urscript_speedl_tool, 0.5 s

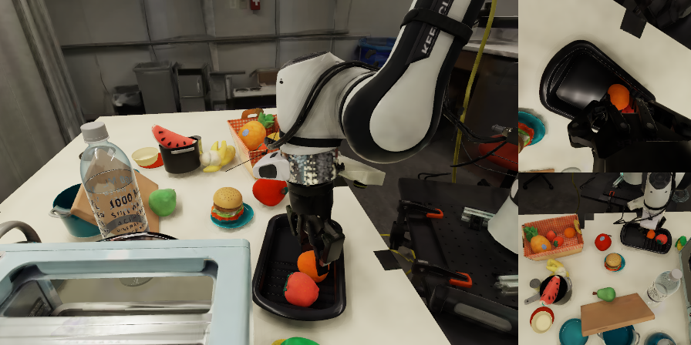R 90 408 385, 8 98 -15, 42 -17 -89, 42. Camera 439, -1 50 87, 100 2 0

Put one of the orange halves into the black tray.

speedl(in_tool([0.000, -0.001, 0.000, 0.00, 0.00, 0.00]), a=5)
rq_move(249)
